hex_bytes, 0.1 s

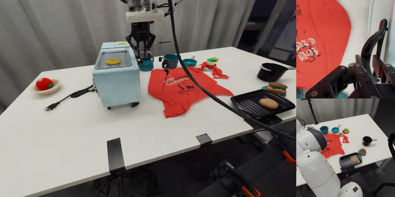R -37 196 589, 0 100 0, -98 0 -21, 26. Camera 404, -2 62 78, 100 3 0

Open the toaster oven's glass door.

8007FD8128057EF7F3B48
